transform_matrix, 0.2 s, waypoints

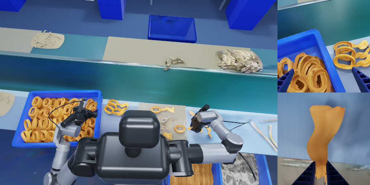R 252 -459 40, 0 0 -100, -100 -6 0, 20. L 346 324 218, 79 -20 -58, -28 -96 -5, 103. Camera -83 -14 1275, 47 -1 -88, 1 -100 2
right matrix: 0.056 -0.998 0.000 0.252 -0.998 -0.056 -0.003 -0.459 0.003 0.001 -1.000 0.040; gripper: 0.020
left matrix: 0.551 -0.282 0.786 0.346 -0.202 -0.958 -0.201 0.324 0.810 -0.048 -0.585 0.218; gripper: 0.103

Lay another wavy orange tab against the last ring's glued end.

right matrix: 0.056 -0.998 -0.001 0.252 -0.998 -0.056 -0.005 -0.451 0.005 0.001 -1.000 0.016; gripper: 0.004
